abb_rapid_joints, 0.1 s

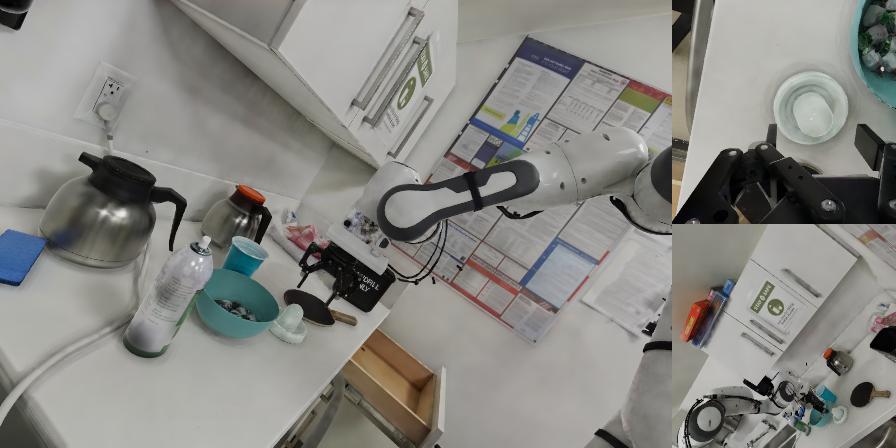R joints -3 15 17 -128 -7 143 63, 538 139 114, 3 1 -100, 70 72 3, 71. Camera 68 667 380, 70 -70 -14, -53 -65 54
MoveAbsJ [-2.9,14.8,17.0,-127.8,-7.4,143.2,62.5], vmax, fine, tool0;
g_MoveTo 70.5;

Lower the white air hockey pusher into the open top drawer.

MoveAbsJ [-2.0,21.8,15.6,-122.7,-10.3,143.0,66.0], vmax, fine, tool0;
g_MoveTo 69.9;
